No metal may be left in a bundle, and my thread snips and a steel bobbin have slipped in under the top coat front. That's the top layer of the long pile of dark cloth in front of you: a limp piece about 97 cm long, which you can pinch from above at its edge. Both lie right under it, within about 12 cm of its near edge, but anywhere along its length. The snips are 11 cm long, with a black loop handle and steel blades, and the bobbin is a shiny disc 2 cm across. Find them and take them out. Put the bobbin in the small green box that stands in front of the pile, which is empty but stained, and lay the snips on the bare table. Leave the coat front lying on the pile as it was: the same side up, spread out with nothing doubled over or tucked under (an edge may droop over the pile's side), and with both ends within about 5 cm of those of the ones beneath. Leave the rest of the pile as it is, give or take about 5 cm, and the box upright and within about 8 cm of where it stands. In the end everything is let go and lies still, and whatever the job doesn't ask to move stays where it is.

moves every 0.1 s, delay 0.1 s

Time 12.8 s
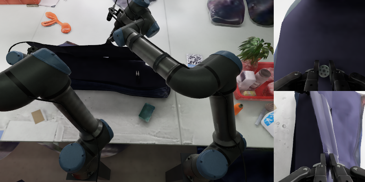C559 R455678439439579499511510599009 L351728429502587550600500495018

hold
L499492498
L499485496
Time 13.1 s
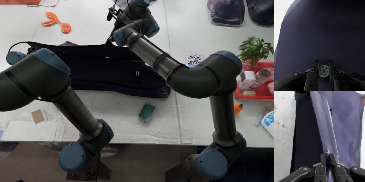C559 R455678439439579499511510599009 L351728429503587550600500495018

L505474490
L511468486
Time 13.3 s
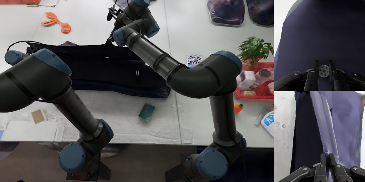C559 R455678439439579499511510599009 L351725428503587550600500495018

L534476476
L552489470
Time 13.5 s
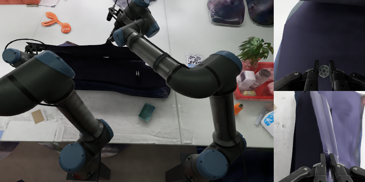C559 R455678439439579499511510599009 L354719425502587550600500496018

L567499466
L567498467
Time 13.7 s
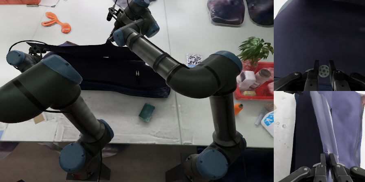C559 R455678439439579499511510599009 L364718419503587550600500495018

L569498467
L569498466
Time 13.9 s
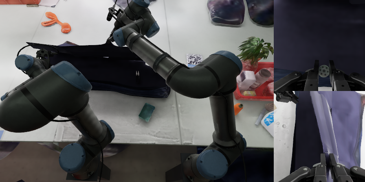C559 R455678439439579499511510599009 L376717413503587550600500495018

L568498466
L567498466
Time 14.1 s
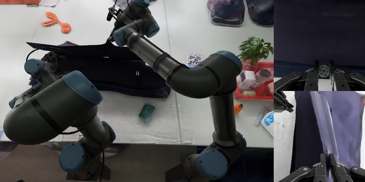C559 R455678439439579499511510599009 L389717406503587550600500495018

L568499467
L568501467
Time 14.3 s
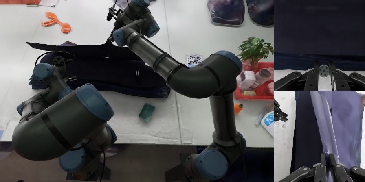C559 R455678439439579499511510599009 L401717400503587550600500495018

L568502467
L567504466
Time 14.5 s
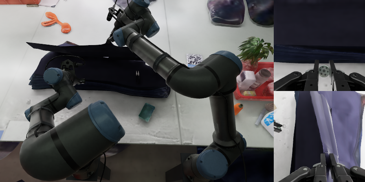C559 R455678439439579499511510599009 L414717394503587550600500495018

L568505466
L567507466
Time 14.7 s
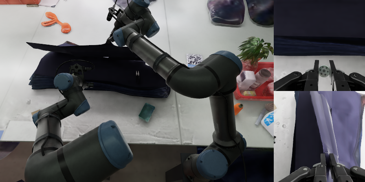C559 R455678439439579499511510599009 L426718387503587550600500495018

L568508467
L567509467
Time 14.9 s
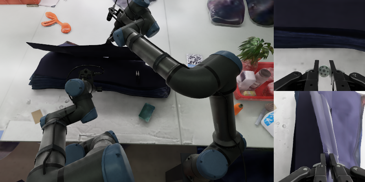C559 R455678439439579499511510599009 L438719381502587550600500495018

L567511467
L566513466
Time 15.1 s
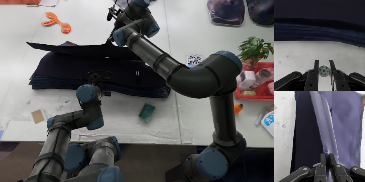C559 R455678439439579499511510599009 L450721375502587550600500496018

L566515466
L567515466
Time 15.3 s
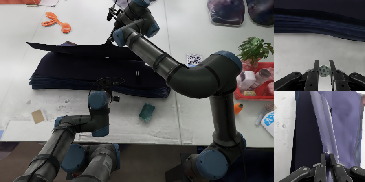C559 R455678439439579499511510599009 L462723369502587550600500496018

L567515467
L567515467
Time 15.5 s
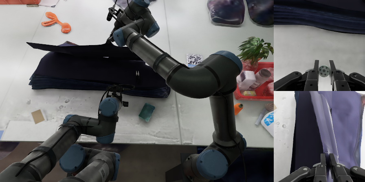C559 R455678439439579499511510599009 L475726362502587550600500495018

L567515468
L567515467
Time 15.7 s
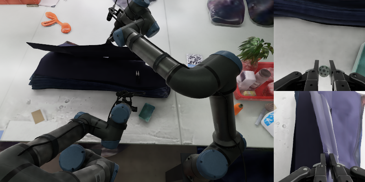C559 R455678439439579499511510599009 L487729356502587550600500495018

L562513470
L557512472
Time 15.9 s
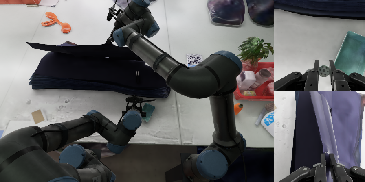C559 R455678439439579499511510599009 L499731350502587550600500495018

L540509481
L528506487
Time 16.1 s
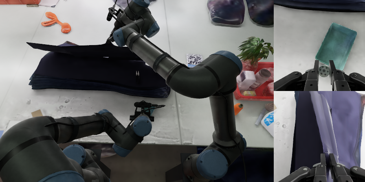C559 R455678439439579499511510599009 L509733345502587550600500495018

L511502495
L505501498
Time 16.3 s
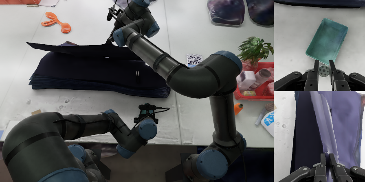C559 R455678439439579499511510599009 L513734343502587550600500495018

hold
hold
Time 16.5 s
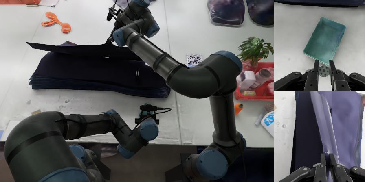C559 R455678439439579499511510599009 L513734342502587550600500495018

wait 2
L500502506
L501505511
L502511526
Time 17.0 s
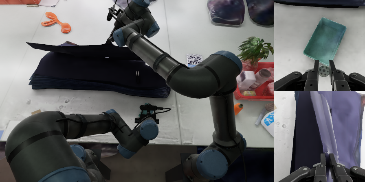C559 R455678439439579499511510599009 L513735343502587550600500495018

L504515537
L503518541
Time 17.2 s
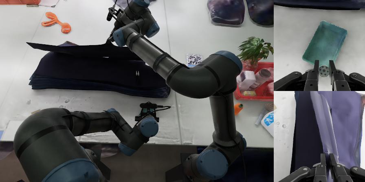C559 R455678439439579499511510599009 L514737348502587550600500496018

L503518535
L502520525
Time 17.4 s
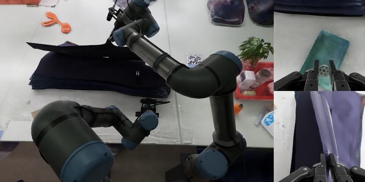C559 R455678439439579499511510599009 L514740355502587550600500496018

L502522518
L501520511
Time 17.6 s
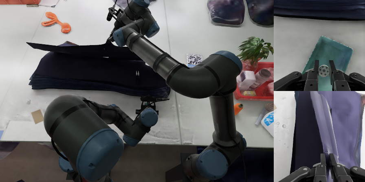C559 R455678439439579499511510599009 L515744360502587550600500496018

L501517508
L501509504500500500514
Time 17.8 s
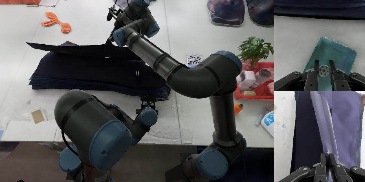C559 R455678439439579499511510599009 L515748362502587550600500496018

L501505502500500500511
L501500501500500500511
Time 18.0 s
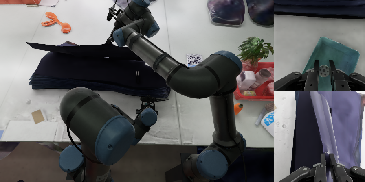C559 R455678439439579499511510599009 L515750362502587550600500496022

hold
hold
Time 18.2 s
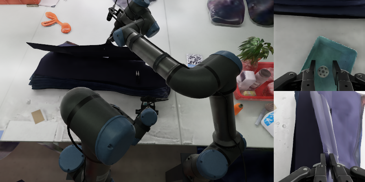C559 R455678439439579499511510599009 L515750362502587550600500496030

hold
hold
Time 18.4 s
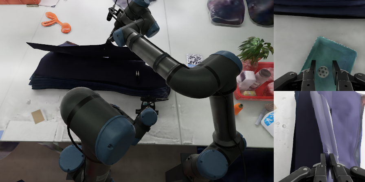C559 R455678439439579499511510599009 L515750362502587550600500496029

L500494499
L500488497
L500473494
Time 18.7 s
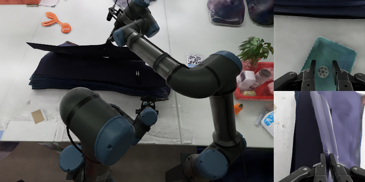C559 R455678439439579499511510599009 L515749362502587550600500496029

L500462492
L491457508502499500506
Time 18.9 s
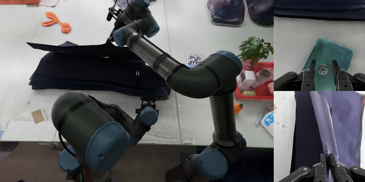C559 R455678439439579499511510599009 L515744361502587550600500496029

L482461525504497500506
L472466543507496500513
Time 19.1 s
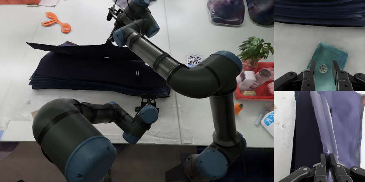C559 R455678439439579499511510599009 L513736363502586551600500496032

L471467547507496500508
L473471548508496500515
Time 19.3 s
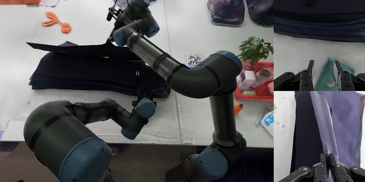C559 R455678439439579499511510599009 L508730370500584554600500499039

L477474545507495500508
L484482549507496500507
